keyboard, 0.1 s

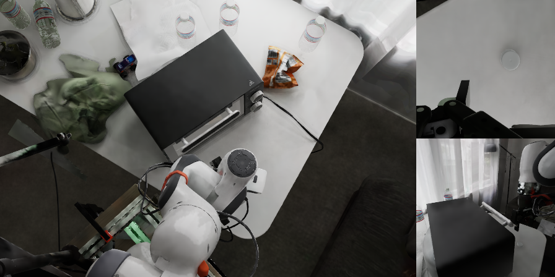R 45 1386 126, -8 100 -6, -53 1 85, 87. Camera 1488, 0 98 19, 100 0 0

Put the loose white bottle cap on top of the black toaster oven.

> a1 f7
